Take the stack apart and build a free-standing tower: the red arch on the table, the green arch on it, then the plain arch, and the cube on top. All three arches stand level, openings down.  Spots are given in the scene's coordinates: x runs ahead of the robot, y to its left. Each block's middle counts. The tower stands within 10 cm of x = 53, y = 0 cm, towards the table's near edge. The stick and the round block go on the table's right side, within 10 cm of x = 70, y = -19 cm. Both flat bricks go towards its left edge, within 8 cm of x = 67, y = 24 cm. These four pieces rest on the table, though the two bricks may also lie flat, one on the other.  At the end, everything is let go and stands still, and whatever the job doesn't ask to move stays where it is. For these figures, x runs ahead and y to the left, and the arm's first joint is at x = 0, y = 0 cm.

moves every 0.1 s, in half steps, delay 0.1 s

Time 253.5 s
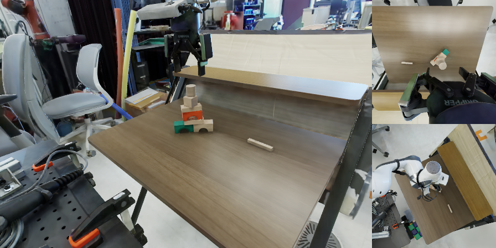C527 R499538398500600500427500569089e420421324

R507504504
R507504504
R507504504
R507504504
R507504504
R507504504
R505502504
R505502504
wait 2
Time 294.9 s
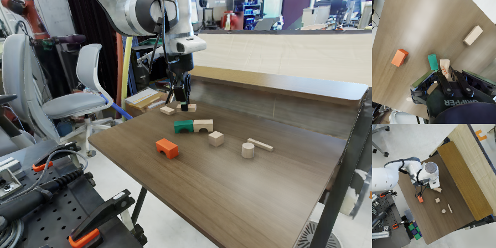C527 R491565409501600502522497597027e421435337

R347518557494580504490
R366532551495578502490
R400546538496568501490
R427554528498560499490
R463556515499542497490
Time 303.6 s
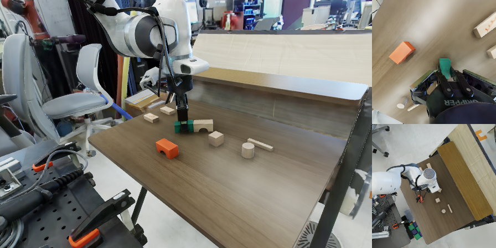C527 R491578399500600500494500600030e425438336

R480436485500510500471
R472412469499522502490
R463406436499544502490
R452408405497560503490
R444424381497572503490
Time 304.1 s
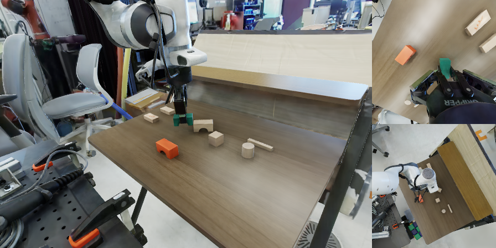C527 R491571398501600502507498600030e423433333

R437438370497576503490
R435456368497578501490
R435470368497580501490
R439490382498576499490
R443506396500570500490
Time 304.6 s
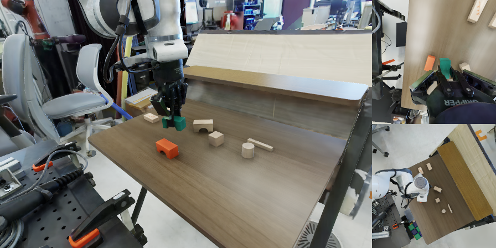C527 R485564378500600500552500585030e417421327

R456518432500550500490
R467524461500530500490
R480520485500516500490
R490518499500508500490
R492516504
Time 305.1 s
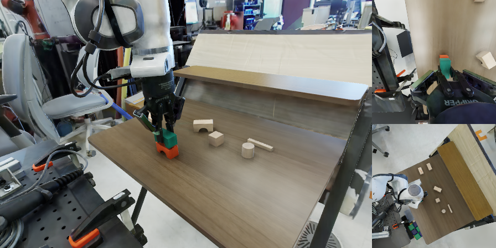C527 R480569368500600500572500569030e415419325

R493516502
R495510502
R495508502
R495508502
R495508502
R496508501
R496508501
R496508501
R496508501
R496506501500500500540
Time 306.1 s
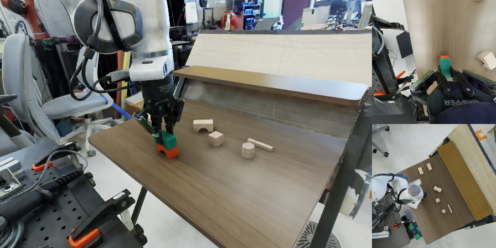C527 R480570368500600500573500568030e415419326

R496504501500500500540
R496502501498500499540
R498496499498500499540
R500474500500498500540
R501452503500496500531
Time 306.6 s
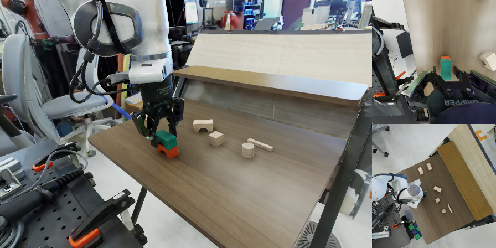C527 R479572368500600500573500568062e415420327

R518434521500480500521
R534420537500462500512
R557434562497440501500
R576456579497428503500
R592488589495422502500
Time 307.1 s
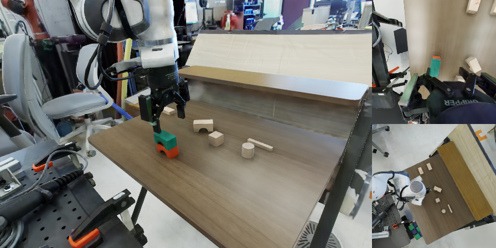C527 R485564376502600502560497580089e416420326

R603518593493418502500
R604538586493424502500
R597544582491430501500
R582536564491448501500
R565524550493464502500
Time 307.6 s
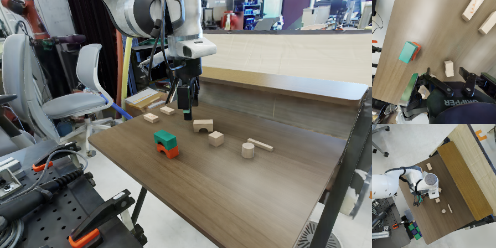C527 R500566393501600503520497598089e425431331

R545508528493478502500
R530496510493486502500
R520488498493490502500
R513484492493492502500
R510484489493494502500
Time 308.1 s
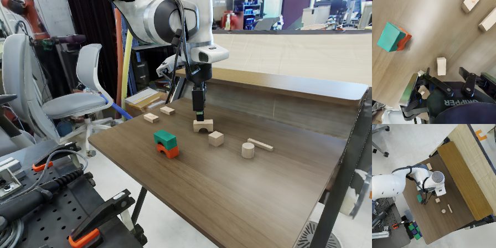C527 R506570400500600503511497599089e429440334

R506484487493494502500
R506486489494494500500
R503490492
R499494496
R497496497
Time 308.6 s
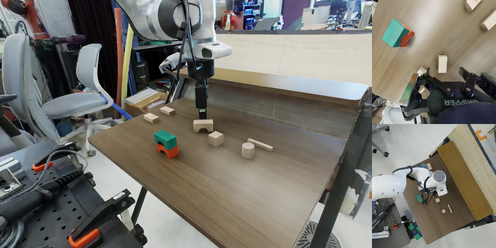C527 R507569398500600500508500600089e430441334

R496496499
R496496499
R496496499
R496496499
R496496499
R496496499
R496498499
R497498497
R497500497
R497500497
R497500497
hold
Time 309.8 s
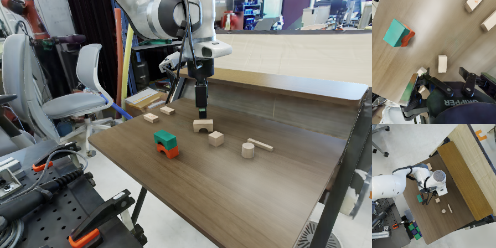C527 R507568398500600500507500600089e430440334

hold
hold
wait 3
R500516500
R500532500
R502544501
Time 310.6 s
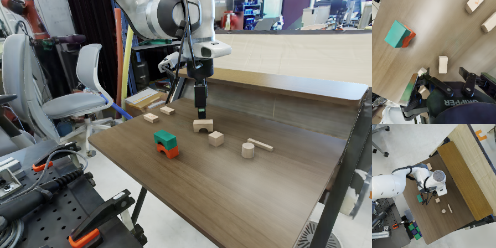C527 R506569398500600499507501600089e430440334

R505552504
R510552508
R513550511
R516542514
R518534517505502498500
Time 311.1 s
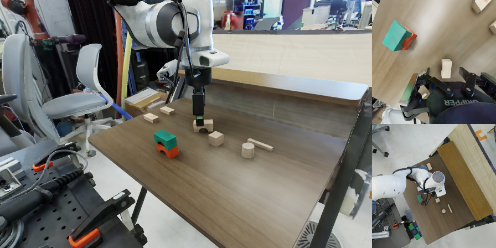C527 R504574396498600498507502600089e430442335

R519526517505502498500
R519522519506502496500
R521520520506502496460
R521520520506502496460
R519520517505502498460
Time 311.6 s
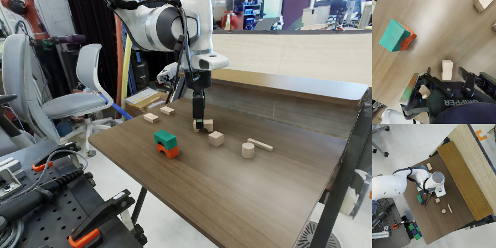C527 R504575396499600498507503600081e430443335

R519520517505502498460
R516518516505502498460
R513514513504502499460
R508508509504502501460
R502500505502502501465
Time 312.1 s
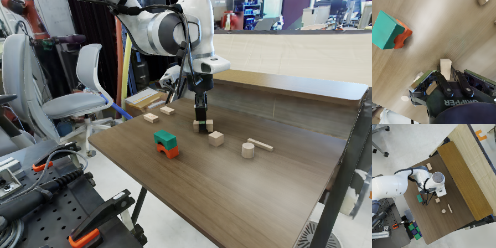C527 R506578398500600499507501600032e431445336

R497474501502502501471
R494458498501504503471
R481430483501518503471
R465406467499532502490
R435390431499548504490
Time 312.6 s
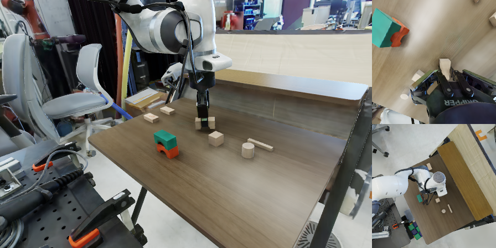C527 R508575399501600501511499599029e431444335

R404382399496558505490
R375388372496566505490
R356396358499570504490
R350418353499568504490
R348438352501566504490
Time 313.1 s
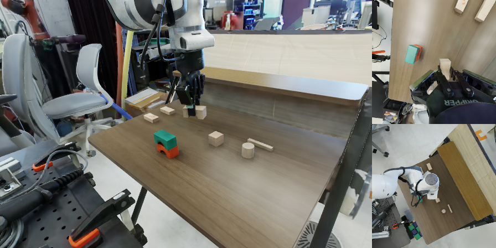C527 R498560386501600500546500589029e422427329

R368474374501558503490
R387502398503550503490
R421522435501534503490
R450532462501520503490
R469526479501512503490
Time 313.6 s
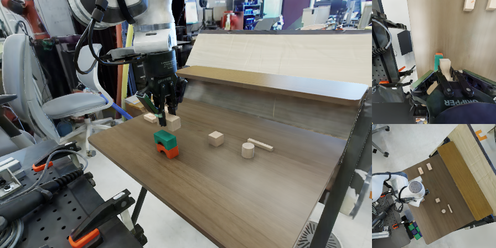C527 R482559370501600499570500571029e413414321

R480524489502506501490
R482520492
R482516492
R482510492
R482504490
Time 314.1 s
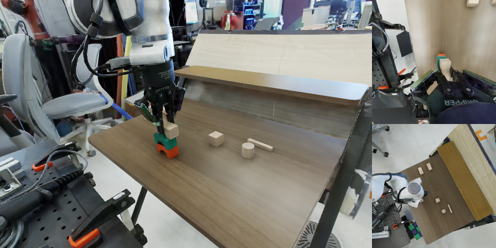C527 R481563369501600500572499569029e413416323

R482504490
R482504490
R482504490
R482504490
R482504490
R482504490
R482502490499500502540
R482498490499500502540
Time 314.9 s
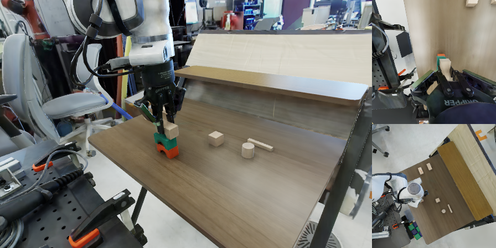C527 R481563369501600500573499568029e413416323

R482496490499500502540
R486490491499500502540
R491470495499500502540
R491450495500500500532
R513424500500502500522
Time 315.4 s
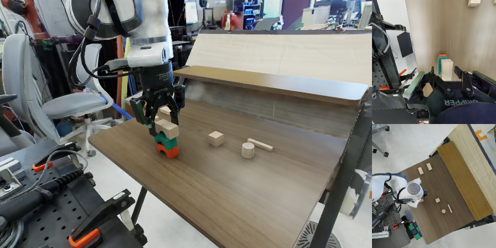C527 R480564369501600500573500568071e413416323

R532400505499502502513
R574410513
R610428519497504503500
R632482522495504502500
R643534522492502504500
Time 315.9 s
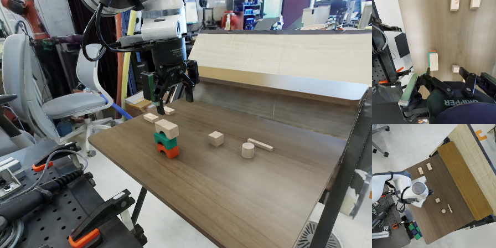C527 R491551373502600503575497566089e414415321

R624580520492500504500
R602608522492500506500
R569602522494500506500
R548580521496498507500
R528542518
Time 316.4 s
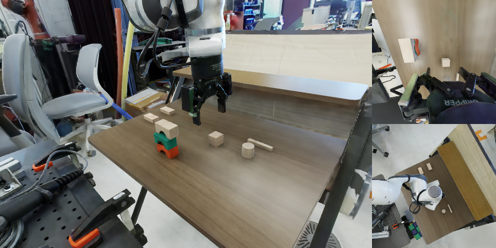C527 R511564375502600500576498565089e426429328

R516510514
R508490509
R502482505
R499482502
R498484499
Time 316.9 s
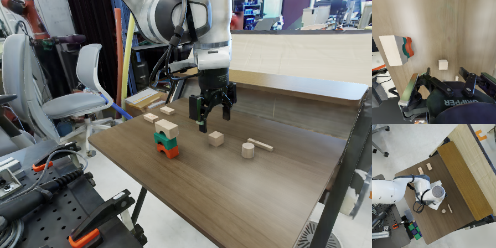C527 R514569377501600500576499565089e429435331

R497490497
R495494496
R495496496
R494496498
R496496499
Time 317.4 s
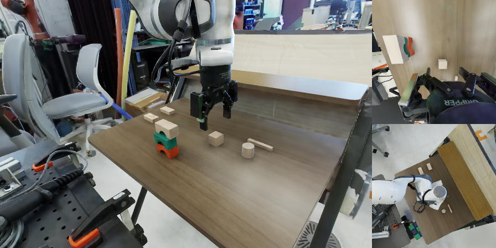C527 R514568377499600500575501566089e430435330

R496496499
R496496499
R495498496
R495500496
R495500496
R497500497
hold
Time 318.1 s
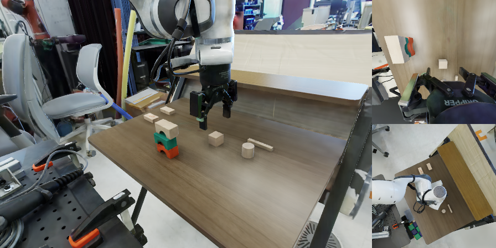C527 R514568377499600500575501566089e429435330

hold
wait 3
R502518501
R502536501
R504548501
R508558503
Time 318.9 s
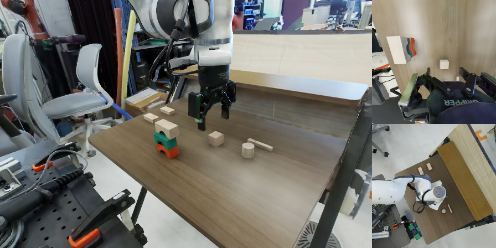C527 R512568376498600499575502566089e429435330

R513558506
R516554508
R518544508
R522534510
R522526510
